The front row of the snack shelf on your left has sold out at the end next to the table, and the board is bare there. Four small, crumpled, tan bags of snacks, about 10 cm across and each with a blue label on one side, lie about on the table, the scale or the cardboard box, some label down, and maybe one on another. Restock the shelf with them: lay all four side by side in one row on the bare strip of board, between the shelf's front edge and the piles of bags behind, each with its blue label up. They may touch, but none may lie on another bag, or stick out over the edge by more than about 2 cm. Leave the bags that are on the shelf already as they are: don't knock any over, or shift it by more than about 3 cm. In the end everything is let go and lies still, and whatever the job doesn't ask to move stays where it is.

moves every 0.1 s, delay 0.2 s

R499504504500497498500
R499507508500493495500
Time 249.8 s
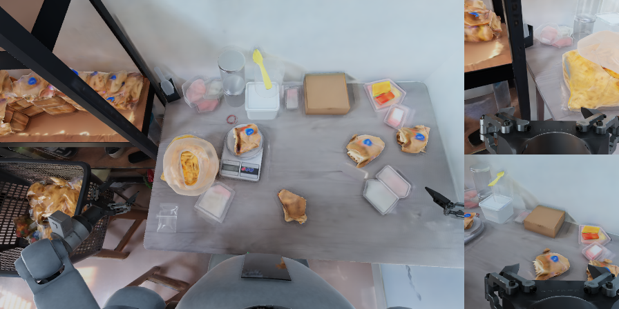C570 R613654286471559575593499537104e607625145 L389692295532556576592502460104e415668165

R498514516500486491500e528475518
R498520523500481487500e537472528
R498529528499476484500
R498531533500473482500
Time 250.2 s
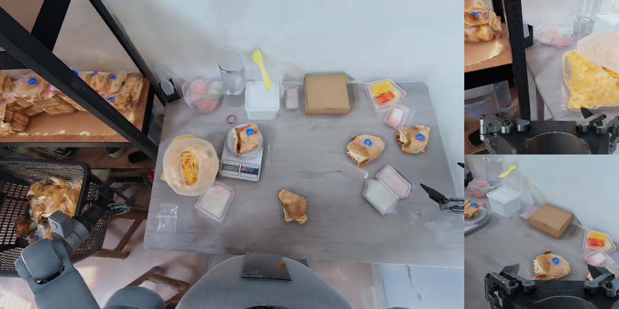C570 R612658291466561571585489551104e614620151 L389692295532556576592502460104e415668165

R499532535500472481500
R498532535500472481500
R499532534500472482500
R499532533499472482500
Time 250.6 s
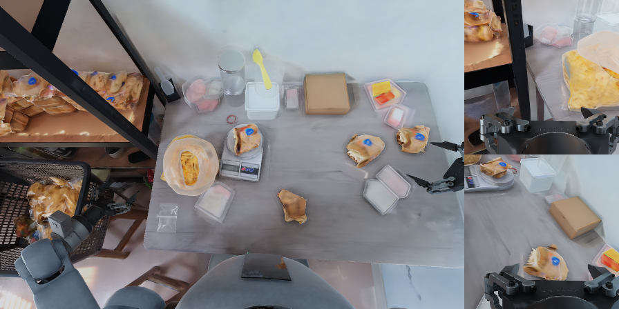C570 R610670305458571556552468579104e630611173 L389692295532556576592502460104e415668165

R501531532495474484500
R500530530491476486500
R502530528487479488500
R502530526484481490500
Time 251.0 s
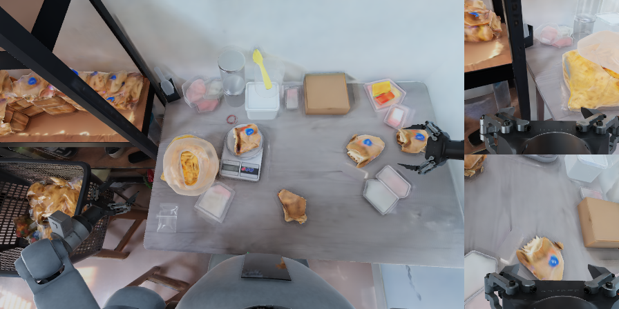C570 R608683318458584535507464593104e639603202 L389692295532556576592502460104e415668165

R503527524483483491500
R504526523482484492500
R505521519486488493500
R507516516490492494500
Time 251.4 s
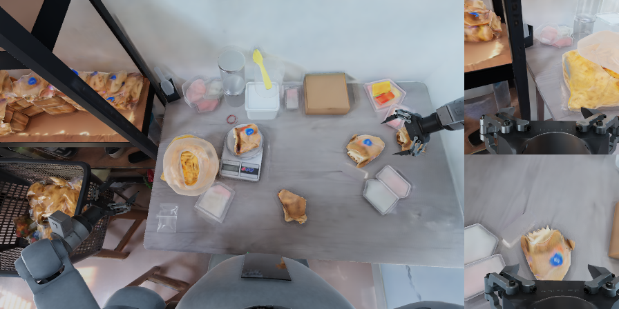C570 R607694327464593502474488596104e635597237 L389692295532556576592502460104e415668165

R506509508494496497500
R504505505
R504502501e496494505
R501500500e497494503
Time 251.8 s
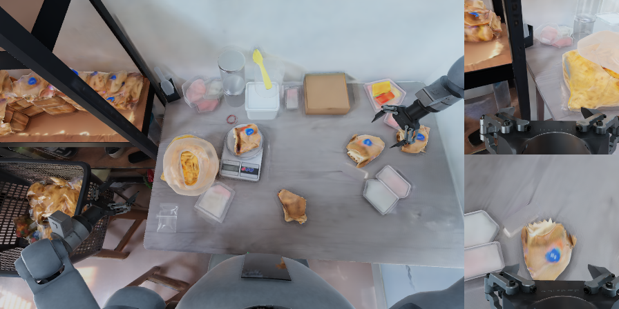C570 R607700332471595487463502593104e625597257 L389692295532556576592502460104e415668165

R500499501
R500499501
hold
hold
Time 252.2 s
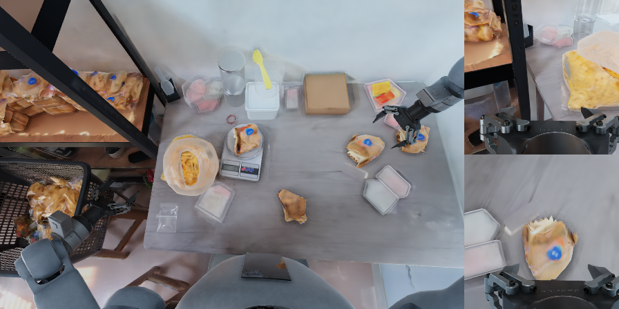C570 R608700332471595486463502593104e625596258 L389692295532556576592502460104e415668165

hold
R499505499
R497509499
R494516497
R492522496
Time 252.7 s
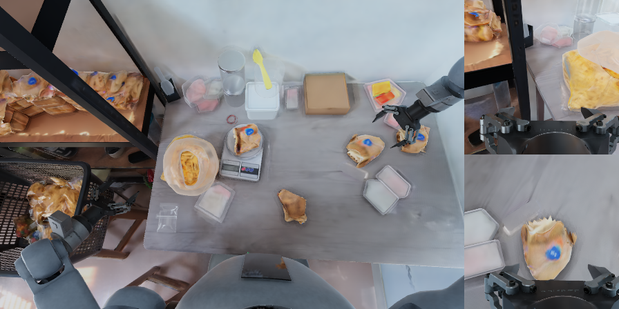C570 R608701333471595487464502593104e625597258 L389692295532556576592502460104e415668165

R491527495
R490529495500499501500
R491526495
R493523495
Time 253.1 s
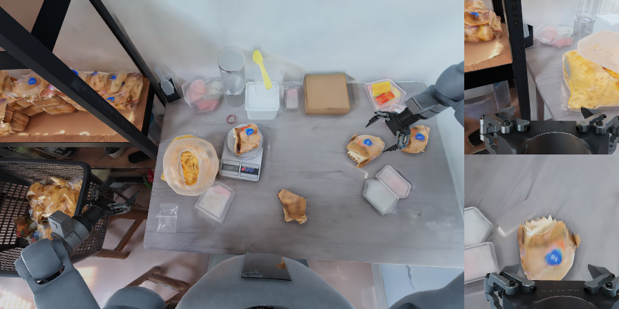C570 R605710332471595487464501593104e624599260 L389692295532556576592502460104e415668165

R494516497499500500460
R496512497499500500460
R499506500500500500460
R500503500500500500460
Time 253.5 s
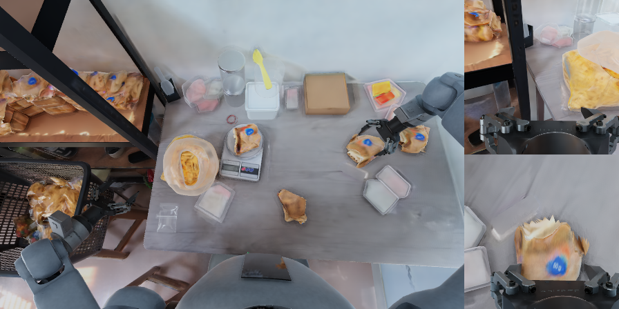C570 R602718330470594486463502593086e623603261 L389692295532556576592502460104e415668165

R499502500500500500460
R499502499500500500460
R500502499
hold
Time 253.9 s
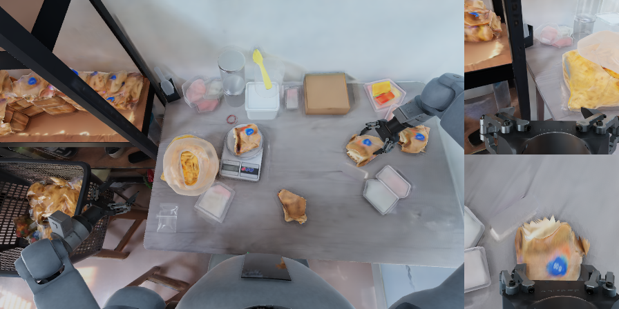C570 R602719330470594486463502593078e623603261 L389692295532556576592502460104e415667164

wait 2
R500495499 L502495498501501501500
R500489499 L504491497502502503500
R500475500 L509481493503504505500e495484484
R500464501 L513473490504506507500e493478479
R490457503502501502490 L514466487505509511500
R481454502502501503490 L517460486507510512500
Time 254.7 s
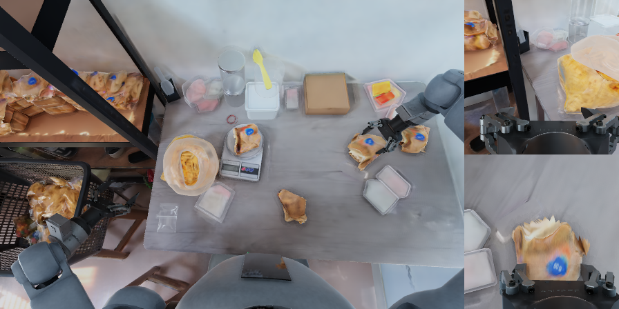C570 R602713329471595485463503593078e624600259 L392687293532555577590507457104e415665161

R465458501502501505490 L519458485507509512492
R453464502503501507490 L520459485507509511492e499475478
R441470500504501510490 L521461489507510511494e494473480
R435473500504502511490e502489493 L520466491506510512500
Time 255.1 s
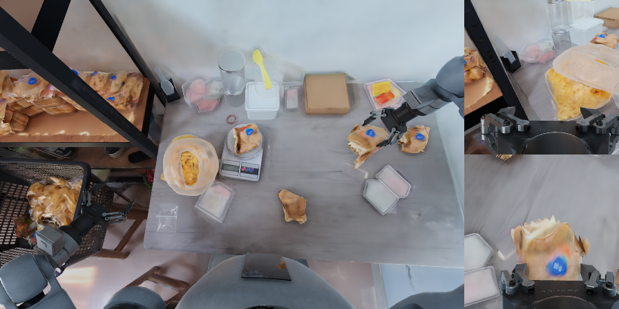C570 R593696330466593489466499594078e627594254 L398670287534553578581526447100e415659155

R432474499504502510490e501489496 L525470502507512510500
R433475498504502510490 L528475511508513509500e483489501
R431474498503502511490 L532481521509514509500e475489507
R433474498503502510490 L535488525509515509500
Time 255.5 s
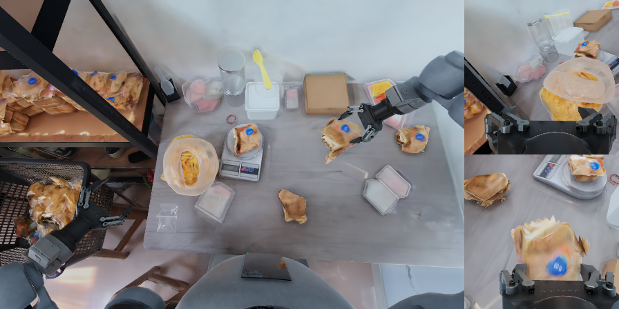C570 R567685331452588496471489595077e628590252 L407657286538550578567543439096e411652151

R433475499505502510490 L537489528509515508500
R432477498506503510490 L536488529509515507500
R434481497506505509490 L536488530509516507500
R434483495507505508490 L534489530509515507500
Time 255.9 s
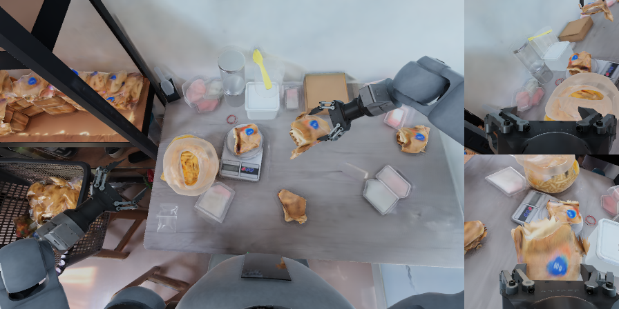C570 R539675332439579504479479595077e628590252 L421651296548546575547559434096e400650158

R435485495508507507490 L531490528509514507500
R435487495509508507490 L529491526508513507500
R435488493509507507490 L522493520506509505500
R435488492509508507490 L516495514504507503500
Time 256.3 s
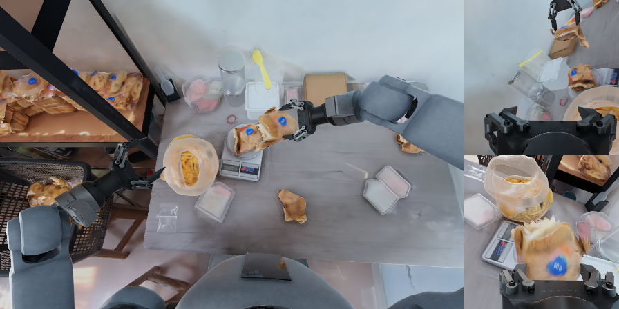C570 R514669333433571522494466594077e626591255 L436646308559542569526571435096e386649172

R436488494509508507490 L508498507502504502500
R436488493509507507490 L502500504
R438489494508508507490e469521537 L500500501
R439489494508508507490e463523539
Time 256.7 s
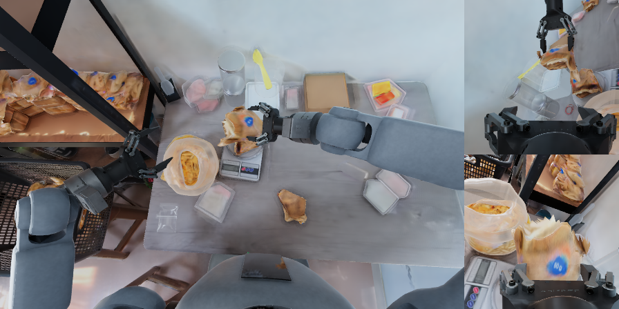C570 R488664334431559541511453587077e619595265 L441644313563541566517576437096e379646180

R450491494507506505490
R461493495505504504490
R477495498503502503490
R488498498e487490509
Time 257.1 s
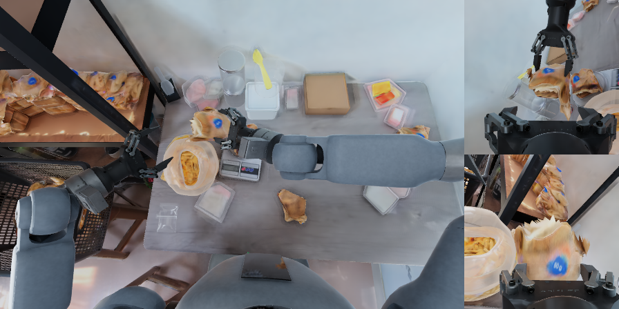C570 R466660333432548555525444579077e606602279 L441644313563541566517576437096e379646180

R497498502e493486505
R499498501
hold
hold
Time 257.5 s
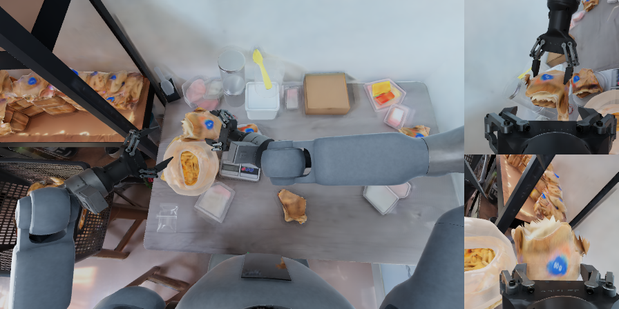C570 R462659332432546556527444578077e601601282 L441644313563541566517576437096e379646180

R499498501
R499498501
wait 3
L502503503
L505505506
L511509512502501500500
L514512516
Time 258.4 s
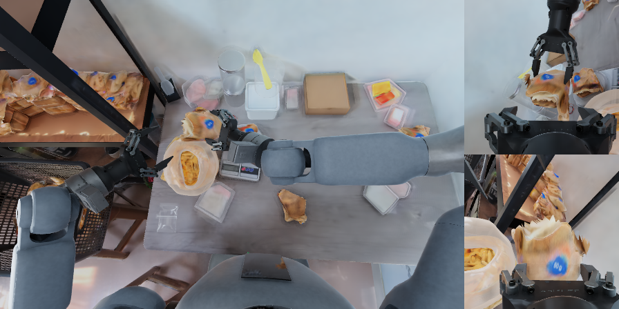C570 R462659332432546557527444578077e601601282 L442645314563541566517576437096e378645181

L518515518501501500500
L519515520501500500500
L518514518
L517513516
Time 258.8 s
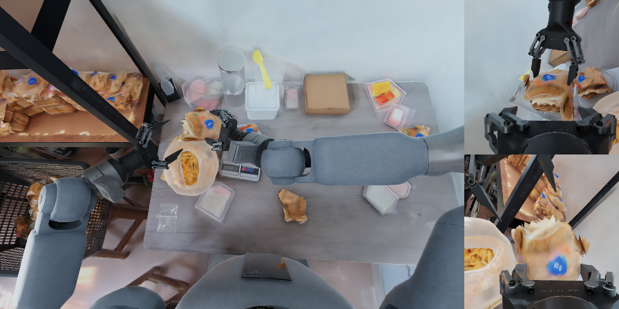C570 R462659332432546557527444578077e601601282 L448649321563539567516578439096e374642187

L513510513
L510508509
L505505506500500500460
L503503502500500500460
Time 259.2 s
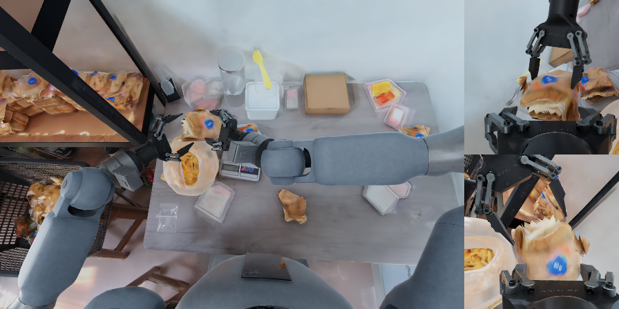C570 R462659332432546557527444578077e601601282 L454653328563539567516578439096e370638195

L501502501500500500460
L501501500500500500460
L501501500500500500460
L501501500500500500460
